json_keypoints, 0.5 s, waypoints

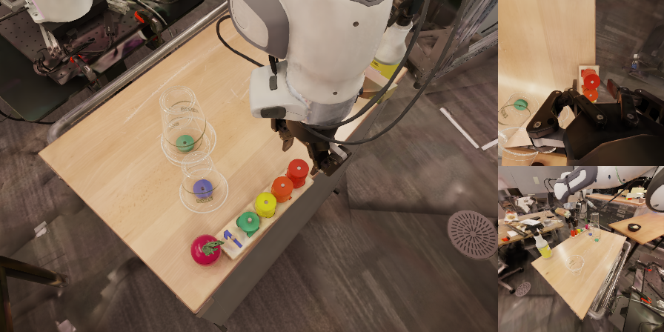R 782 4 90, -1 4 -100, 100 -6 -1, 62. Camera 897 -267 601, -30 34 -89, 74 67 1
{"arm": {"points": [783.1, -1.1, 210.4, 741.4, 6.1, 90.8, 823.1, 0.9, 90.1]}}

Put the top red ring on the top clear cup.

{"arm": {"points": [787.2, 0.1, 188.9, 745.3, 2.0, 69.3, 826.9, -2.6, 68.6]}}
